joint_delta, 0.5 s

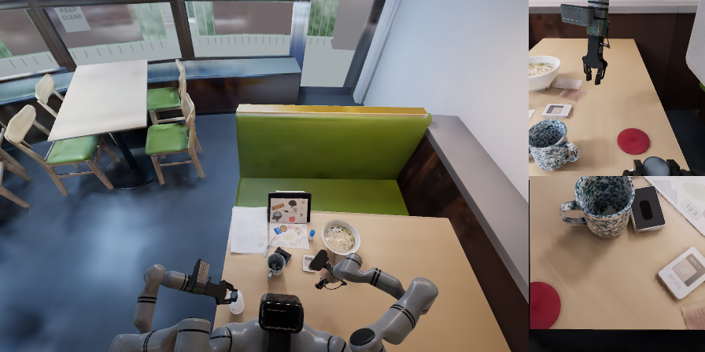R joints 41 65 -134 -108 -107 -68 187, 295 -209 115, 11 14 -98, 76 -64 0, 33. L joints 4 -83 82 96 71 97 -98, 188 172 215, 0 -82 -57, -100 0 0, 30. Camera -73 56 1288, 65 2 -76, 6 -100 2

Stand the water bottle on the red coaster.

R500500500500500500500501 L496445552629559427390470
